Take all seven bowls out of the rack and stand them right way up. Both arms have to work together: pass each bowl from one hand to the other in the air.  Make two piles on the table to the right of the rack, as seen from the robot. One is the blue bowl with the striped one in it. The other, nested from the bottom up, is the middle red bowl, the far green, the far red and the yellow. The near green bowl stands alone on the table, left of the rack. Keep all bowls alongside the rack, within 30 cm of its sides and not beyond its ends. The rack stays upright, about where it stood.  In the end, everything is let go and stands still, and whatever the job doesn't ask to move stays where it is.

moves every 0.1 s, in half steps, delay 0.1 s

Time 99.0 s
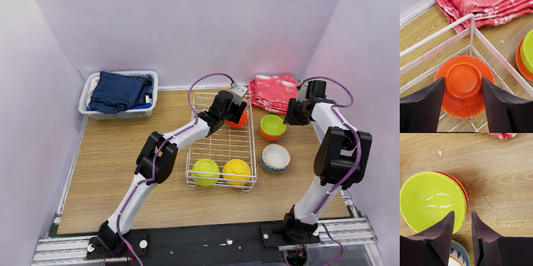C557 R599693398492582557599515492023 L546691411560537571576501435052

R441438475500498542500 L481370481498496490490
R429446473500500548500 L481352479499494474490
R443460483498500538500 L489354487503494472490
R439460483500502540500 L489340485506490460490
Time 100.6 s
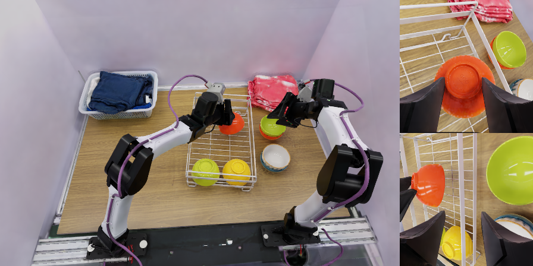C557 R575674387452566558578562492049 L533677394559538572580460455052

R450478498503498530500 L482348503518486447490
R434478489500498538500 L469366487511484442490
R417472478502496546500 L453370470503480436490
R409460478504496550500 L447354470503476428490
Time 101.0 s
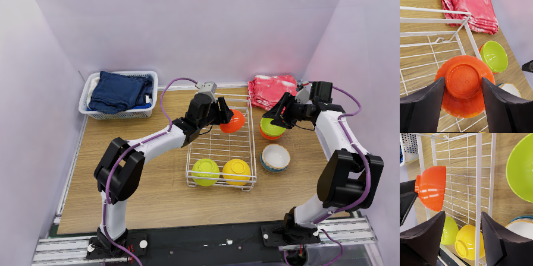C557 R567672384444559558568573493049 L529672389559531574575445463052

R432464489504496540500 L465350488511480438490
R434462493504496540500 L463350488511480436490
R432464493504496542500 L459360484509480434490
R419468482502496548500 L445374469503476430490
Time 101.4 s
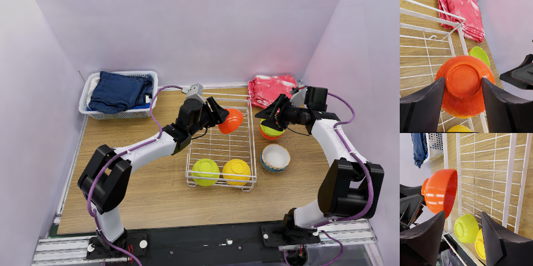C557 R559668382435547560555583495049 L523664385557523579565429473052

R411460478504494550500 L442372465501476428490
R413452482506496552500 L442360465504474424490
R417448484506496552500 L444358463504474422490
R417448486506496552500 L442368461504474424490
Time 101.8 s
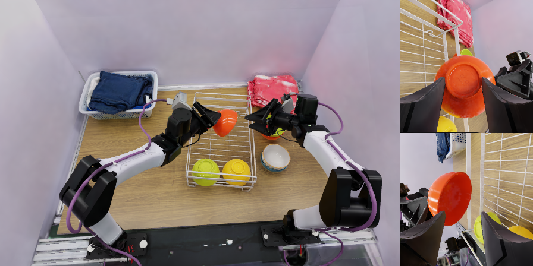C557 R548666377427535559539592495049 L516660379552518583552416486052

R419448486506496552500 L444376457502476424490
R423448486508496550500 L446386457501478428490
R432450489508500544500 L454392460501480432490
R446454495508502538500 L462400466505482438490
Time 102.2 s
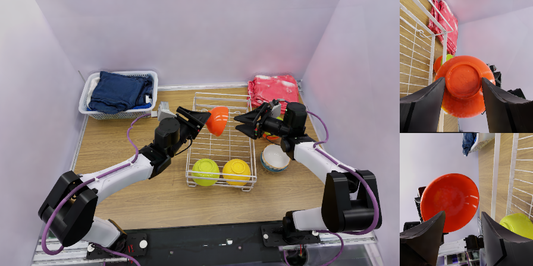C557 R534662373419516557517599497049 L506654371544512589528404499052

R458460500507504532500 L465406474507484446490
R466470504503504528500 L469416479508488452490
R472484505501504524500 L473420481508490458490
R476494507499502520500 L477422483510490462490
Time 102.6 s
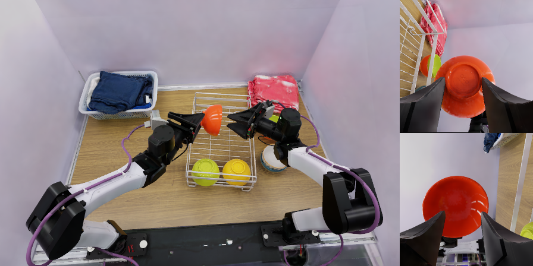C557 R528655371418503557504600501049 L502651368539509592514401504052

R478500505497502518500 L481424483510492464490
R480500505497502516500 L481428483510494466490
R478500503497502516500 L481432483509494468490
R480504503495502514500 L481434483509494470490
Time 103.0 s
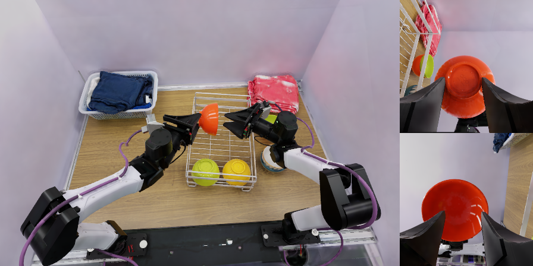C557 R526654371418498557498600501049 L500649366537508593506400506052

R484508503495502512500 L487434487511496474490
R492510506496502508500 L490438492513496479490
R494510506496502506500 L492442494513498481490
R496512506496502504500 L494444494513498483490
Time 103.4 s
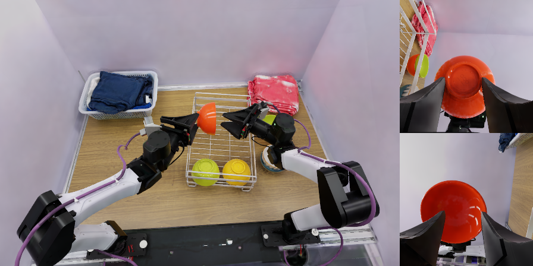C557 R524653371418494557495600502049 L499648365535507593502400507052

R496514506496500504500 L496444494513500483490
R496514506496500504500 L496440494513500483490
R496514504494500504500 L496442494513500483490
R496508502 L496450496513500487490
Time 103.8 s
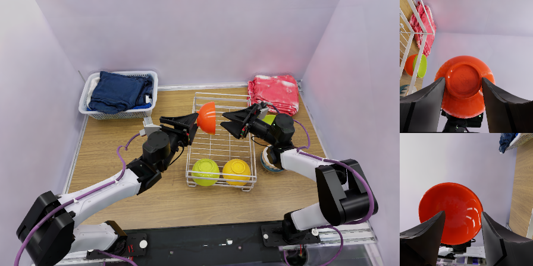C557 R524655372418495557494600500049 L498646364535504594498400505052

L498464498508500490490
L502482502
L502494502
L502498502
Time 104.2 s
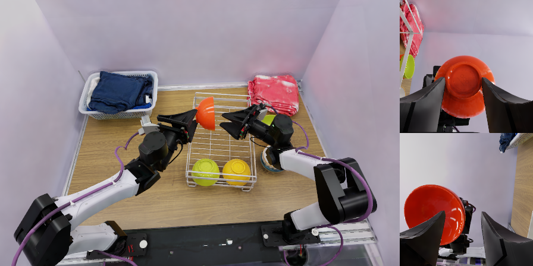C557 R523655372418494558492600499049 L498641364535499594493400501052

hold
hold
hold
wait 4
L502504502
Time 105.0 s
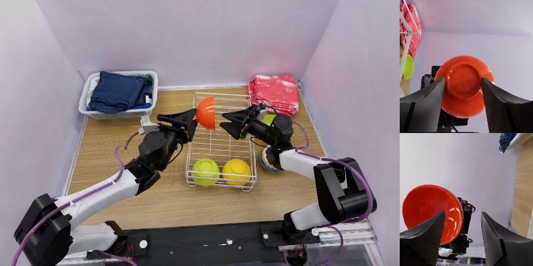C557 R523655372418494558492600499049 L498640364535498594493400501052

L502506502
L502506502
L502506502
L502508502
L500508502
L500508500
L500504500
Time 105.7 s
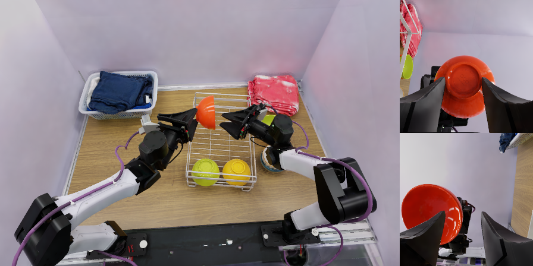C557 R523655372418494558492600499049 L498641364535498594493400501052

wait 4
R494498498
R486496493
R474494489
R469492487
